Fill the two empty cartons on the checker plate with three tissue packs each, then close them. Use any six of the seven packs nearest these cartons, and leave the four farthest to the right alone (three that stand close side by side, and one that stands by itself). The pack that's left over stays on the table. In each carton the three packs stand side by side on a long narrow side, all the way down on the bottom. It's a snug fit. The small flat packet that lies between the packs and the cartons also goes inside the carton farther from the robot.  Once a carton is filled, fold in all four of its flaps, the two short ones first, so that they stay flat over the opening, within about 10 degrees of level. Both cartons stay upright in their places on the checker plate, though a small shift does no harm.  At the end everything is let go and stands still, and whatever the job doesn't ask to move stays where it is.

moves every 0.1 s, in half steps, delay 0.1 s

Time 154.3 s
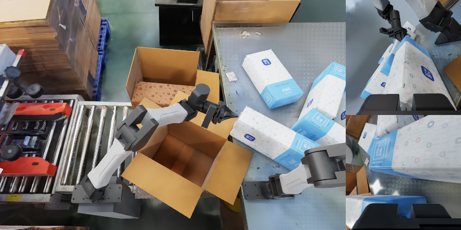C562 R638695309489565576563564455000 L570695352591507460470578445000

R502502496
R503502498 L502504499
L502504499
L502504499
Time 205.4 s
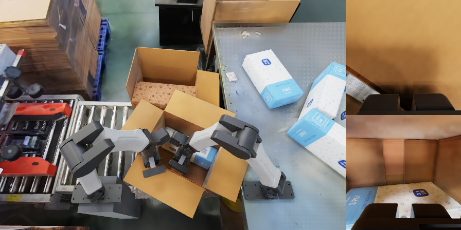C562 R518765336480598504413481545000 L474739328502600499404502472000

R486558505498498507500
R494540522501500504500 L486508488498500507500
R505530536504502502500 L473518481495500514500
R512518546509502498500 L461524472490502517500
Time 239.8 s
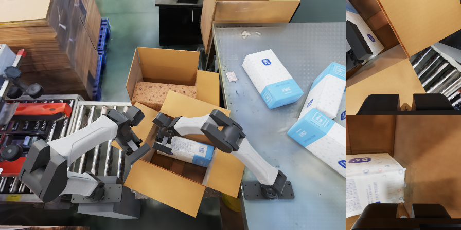C562 R489758366465592519411461524000 L449714332502600501424502435000

R514540512
R516540511
R516540511
R517542510
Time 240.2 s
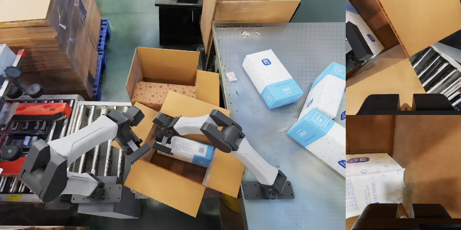C562 R488758367464591519411460524000 L449714332502600501424502435000

R518538507
R514526502
R504508499
hold
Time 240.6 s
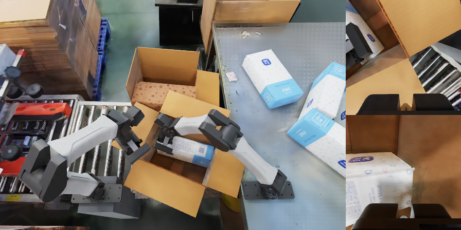C562 R491763368466592519411462526000 L449714332502600501424502435000

R496496498
hold
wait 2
R502514503501502502500
R506528511503506500500
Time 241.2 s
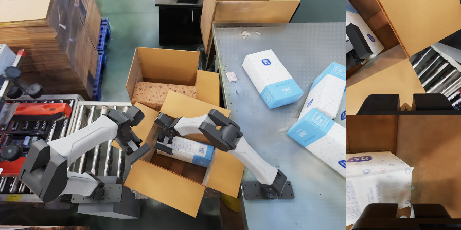C562 R490763368465592519411461526000 L449714332502600501424502435000

R503536508
R503546500502504499500
R514552485496504495500
R519552476492502493500
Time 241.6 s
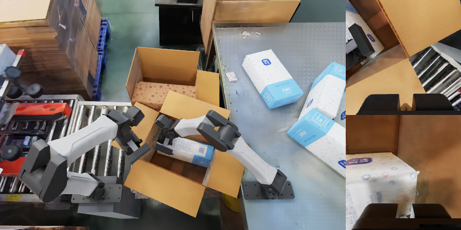C562 R490768368465592519412461526000 L449714332502600501424502435000

R537558467488502487500
R552568453483502480500
R560572440479500479500
R564576429476498475500
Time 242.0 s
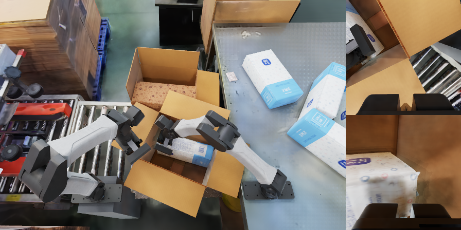C562 R490768368464591520412460525000 L449714332502600501424502435000

R562576420473494475500
R560576410472490473500
R556576405471488472500
R554576399471484472500
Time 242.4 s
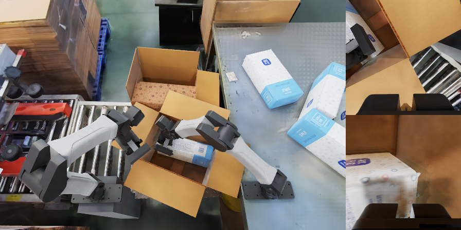C562 R490769368463591520412458525000 L449714332502600501424502435000

R552576393468482471500
R550576387468480471500
R551576389468482471500
R551576389467484473500
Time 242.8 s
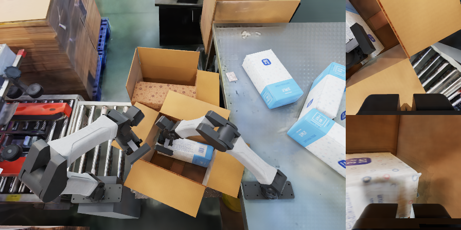C562 R490769368463591520412459523000 L449714332502600501424502435000

R549576383467482473500
R549576383465482471500
R549576383465482471500
R547576384465484471500
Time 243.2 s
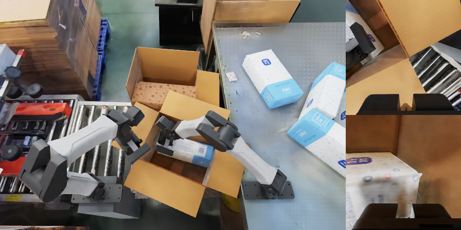C562 R490769368462590520412458521000 L449714332502600501424502435000

R547576384464484472500
R549576385465484474500
R549576385465484474500
R547576384464484472500
R550578384464486472500
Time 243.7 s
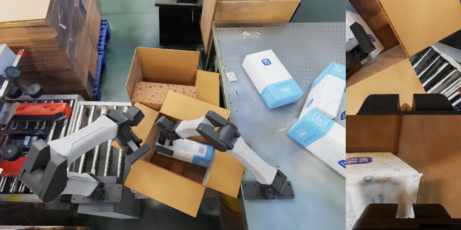C562 R490769368462590521411458520000 L449714332502600501424502435000

R549576385464486472500
R549576385464486472500
R549576385464486472500
R547576384464486472500
R547576387464486472500
R500500500500500500500
hold
R501504492
R500506490
R502506489
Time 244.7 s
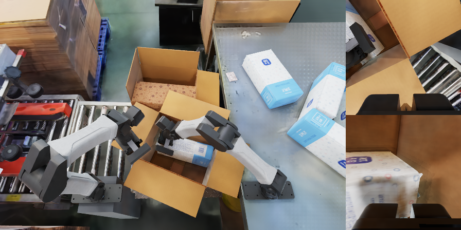C562 R490768368462590521412458520000 L449714332502600501424502435000

R510522483492504499500
R519538476487510500500
R525546466485508496500
R530552457481506494500
R523556437478494491500
R516558418476486491500
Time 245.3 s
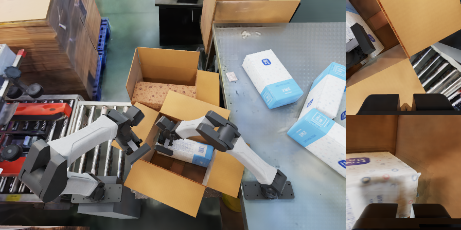C562 R490769368461590522413457523000 L449714332502600501424502435000

R512558410473482491500
R509558403473478491500
R505558398472476489500
R503558392472474489500
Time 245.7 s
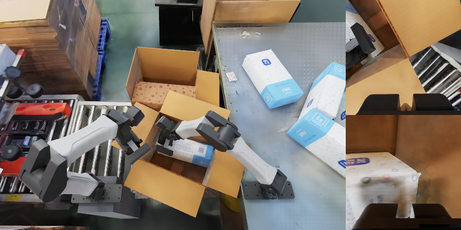C562 R490769368461589521413456522000 L449714332502600501424502435000

R504558396472476489500
R508558401472480489500
R504546416474482492500
R501534429479484496500
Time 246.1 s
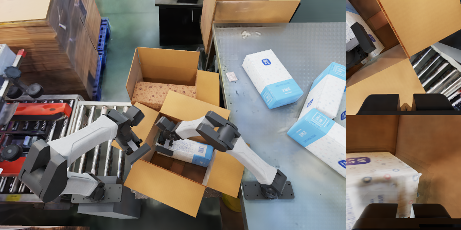C562 R489768368460589521412456520000 L449714332502600501424502435000

R494522442483486498500
R487510452488488501500
R488510451488488501500
R488512451486488501500
R488512451486488501500
R488512451487488500500
R488512451487488500500
R488512451486488501500
R488512451486488501500
R488512451487488500500
R488512451487488500500
R488512451486488501500
R488510451487488500500
R489512453487488500500
R489512453487488500500
R489512453487488500500
R500500500500500500500
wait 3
R505472494 L497496500
R511442492500498503500 L496494498498500501500
R516428491 L496492498
R537430482499504496500 L506490505503498498500
R556436481501510492500 L518488514509498496500
R571442478502516486500 L527486522514496492500
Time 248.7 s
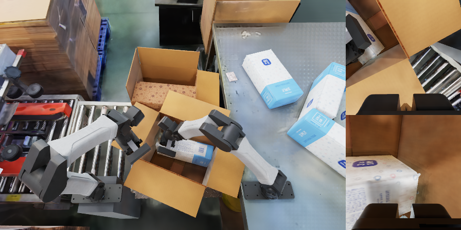C562 R492764364460590518412457520000 L449714332502600500424502435000

R583450480504522485500 L536484531519494488500
R586454485505526484500 L547482539524494485500
R588456491508530484500 L553480543525494483500
R592458496509530486500 L556478548528492481500
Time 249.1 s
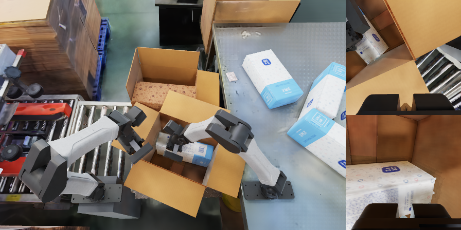C562 R503761355468593514410465525000 L453714333505600504425507434000

R594458499512528486500 L559476551529490478500
R593460500512526486500 L560474552529490478500
R589462505513524490500 L568472554532490476500
R589466508512522493500 L578470556534490472500
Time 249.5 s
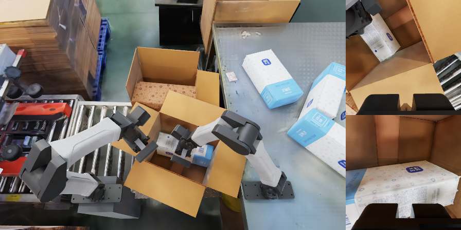C562 R517761348477596514409474533000 L459713337513598514428518434000

R582468516515520496500 L578470556532488473500
R569470525516516501500 L585478559533488470500
R561470537518512507500 L590484560531488469500
R550470543517510510500 L589486558530488467500
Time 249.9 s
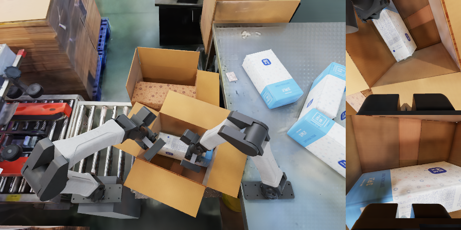C562 R533762342484598511409481537000 L471711343524593527433536435000

R534470545517506510500 L583506557528490471500
R517472545517502510500 L575528556525492476500
R507472542516500511500 L569544551523494480500
R503472540514500509500 L554560542519494486500
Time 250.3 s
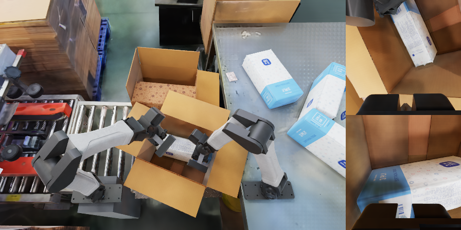C562 R539762342484598512410480538000 L481715349532588536438548438000

R503470540512502506500 L546562541519496488500
R500470540514504505500 L542562539519496488500
R500472540512504503500 L533564537517496490500
R500472540512504503500 L528566534516498491500
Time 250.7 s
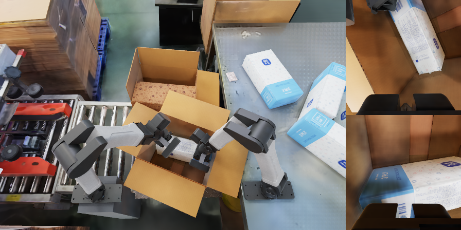C562 R540763342483598511409480537000 L486728353533586539439551439000

R500472540511506502500 L526566531514498492500
R499472538511506502500 L521568531514494492500
R501472537511506502500 L519568536511490492500
R502472536511506502500 L517560535510488490500
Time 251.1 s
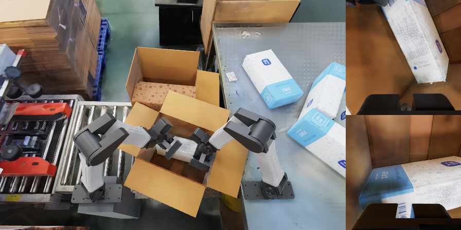C562 R540762343483598511409480537000 L488743356532585541440552439000

R502472536511506502500 L514538532509490488500
R500474533513504500500 L519522536509486486500
R499476528514504499500 L522512539509484486500
R501478527513504498500 L519516538508482487500
